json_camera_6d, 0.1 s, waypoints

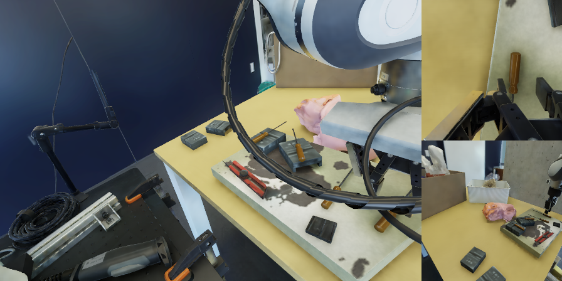R 276 91 310, 22 85 48, -55 -30 78, 40. Camera 377, -22 -84 -49
{"arm": {"position": [0.276, 0.091, 0.310], "rotation": [-0.807, 0.438, -0.396, -0.547, -0.303, 0.780], "gripper": 0.040}}

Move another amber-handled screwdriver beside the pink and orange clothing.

{"arm": {"position": [0.278, 0.094, 0.311], "rotation": [-0.814, 0.437, -0.383, -0.537, -0.313, 0.783], "gripper": 0.040}}
